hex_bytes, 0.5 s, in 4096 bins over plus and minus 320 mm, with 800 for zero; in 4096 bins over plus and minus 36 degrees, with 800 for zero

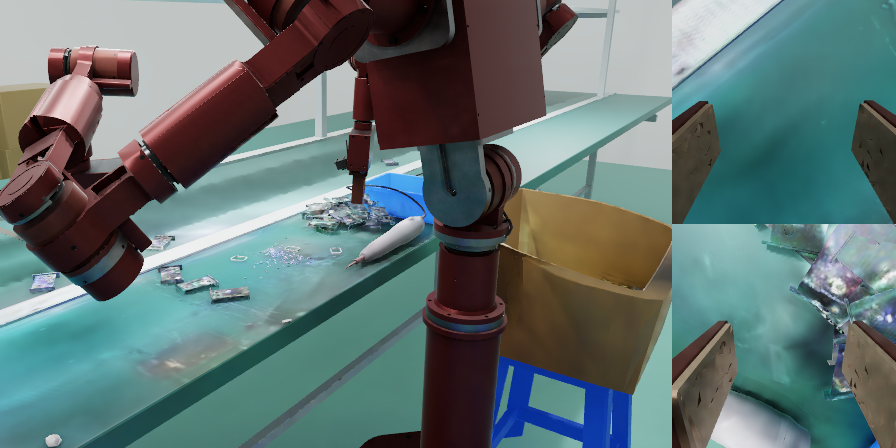R 47 349 1291, -6 100 1, 12 0 99, 43. L -378 329 897, -9 96 26, 95 0 31, 55. Camera 440, 0 31 95, 100 0 0

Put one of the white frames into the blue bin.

8A958D9738277435B16E77F77EE7F480A7FE801423
